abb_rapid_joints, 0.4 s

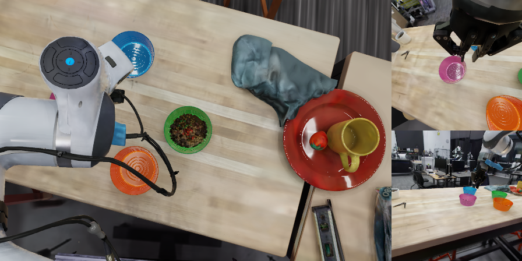R joints 3 0 3 -115 14 117 1, 554 104 110, 1 23 -97, -3 -97 -23, 31. Camera 455 -133 823, 5 0 -100, 5 -100 0
MoveAbsJ [3.0,-0.5,2.6,-115.3,14.4,116.8,0.6], vmax, fine, tool0;
g_MoveTo 31.4;

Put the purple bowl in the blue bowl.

MoveAbsJ [3.0,0.1,2.6,-114.7,14.7,116.3,0.2], vmax, fine, tool0;
g_MoveTo 32.2;
